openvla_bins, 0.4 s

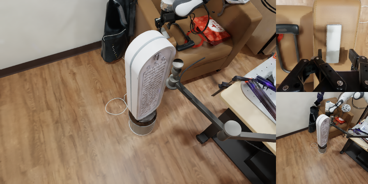R 165 -395 1222, -1 44 90, -93 33 -17, 58. Camera 946, 1 -45 -89

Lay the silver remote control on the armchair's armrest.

127 119 110 128 127 129 167
